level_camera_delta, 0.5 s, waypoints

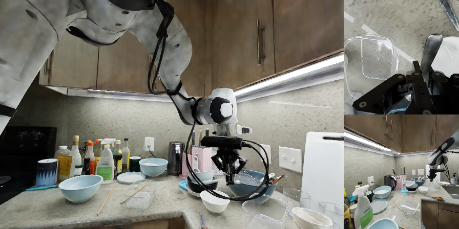R 229 200 556, 11 99 8, -76 3 65, 11. Camera 374, 0 -8 100, 100 -3 0

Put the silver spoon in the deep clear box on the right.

R620520480500499506489
